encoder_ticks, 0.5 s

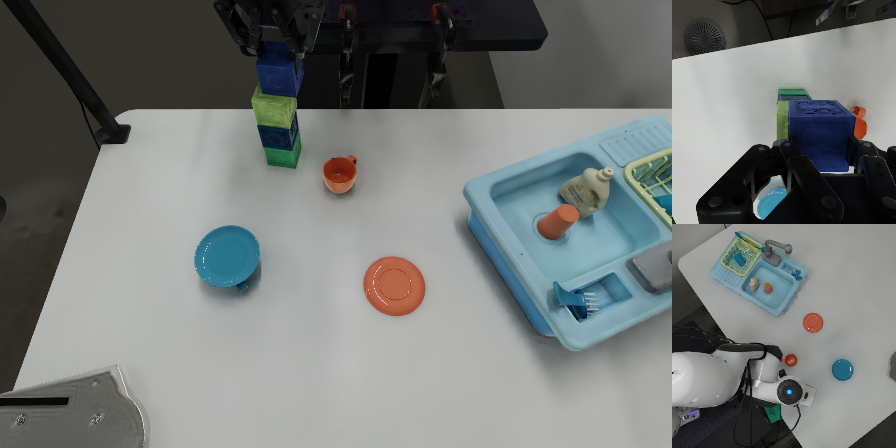R joints 13 11 -40 -151 21 158 -34, 360 -214 196, 0 2 -100, 20 98 2, 45. Camera 813 -144 558, -46 1 -89, 3 100 0
2192,2177,1592,325,2291,3843,1658,45

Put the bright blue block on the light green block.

2179,2203,1599,359,2293,3838,1656,6
